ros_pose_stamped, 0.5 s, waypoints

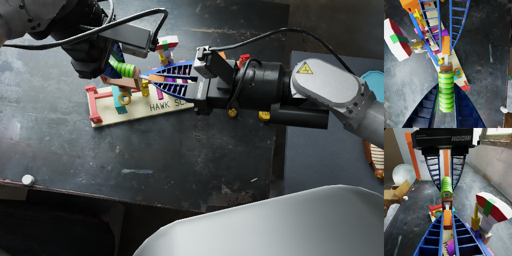R 442 -2 159, 40 89 -23, 91 -41 -1, 14. L 475 72 181, -11 -22 -97, -91 41 1, 24. Camera 126 7 869, 28 -7 -96, -23 -97 0
right_pose: {position: {x: 0.4421, y: -0.0021, z: 0.1589}, orientation: {x: -0.663, y: -0.422, z: -0.517, w: 0.340}}
right_gripper: {position: 0.0137}
left_pose: {position: {x: 0.4750, y: 0.0716, z: 0.1806}, orientation: {x: 0.540, y: -0.832, z: 0.063, w: 0.107}}
left_gripper: {position: 0.0237}

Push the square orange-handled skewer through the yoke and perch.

right_pose: {position: {x: 0.4381, y: -0.0117, z: 0.1597}, orientation: {x: -0.662, y: -0.422, z: -0.518, w: 0.340}}
right_gripper: {position: 0.0000}
left_pose: {position: {x: 0.4752, y: 0.0724, z: 0.1802}, orientation: {x: 0.540, y: -0.832, z: 0.062, w: 0.106}}
left_gripper: {position: 0.0000}
